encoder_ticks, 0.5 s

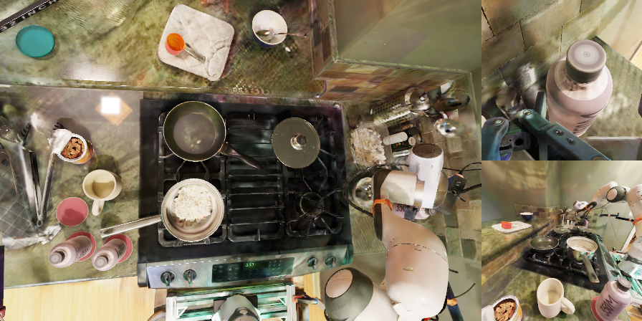R joints -42 37 -4 -79 -50 110 -73, 385 -641 128, -52 -56 -64, -75 66 3, 90. Camera 444 216 929, 13 -23 -96, -1 -97 23
1568,2474,2004,1145,1485,3300,1217,90

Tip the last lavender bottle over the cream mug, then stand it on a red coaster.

1552,2505,1996,1160,1477,3339,1225,90
